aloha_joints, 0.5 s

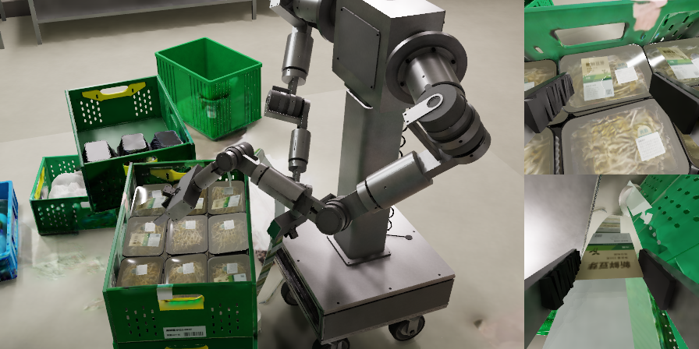R joints 128 -115 -146 -9 0 76 -42, 227 -90 464, 17 -38 -91, 93 37 2, 54. L joints 43 93 -50 -62 -8 65 -25, 672 70 820, 57 -39 -72, -50 -86 7, 71. Camera 869 1471 1905, -28 -77 -56, -94 34 0
[0.750, 1.614, -0.879, -1.080, -0.145, 1.140, -0.441, 0.74, 2.241, -2.004, -2.549, -0.164, 0.006, 1.320, -0.741, 0.56]

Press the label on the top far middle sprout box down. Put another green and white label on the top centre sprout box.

[0.875, 1.420, -0.903, -1.551, -0.532, 1.238, -0.025, 0.79, 2.175, -1.861, -2.472, -0.830, 0.016, 1.749, -0.779, 0.50]
